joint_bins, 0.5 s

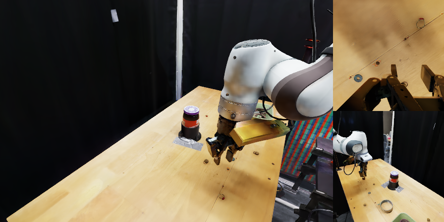R joints 19 16 8 -134 -4 152 62, 466 244 84, 2 2 -100, 54 84 3, 42. Camera 357 658 484, 55 -67 -50, -78 -63 -1

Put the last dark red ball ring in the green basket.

144 145 130 154 123 119 148 121
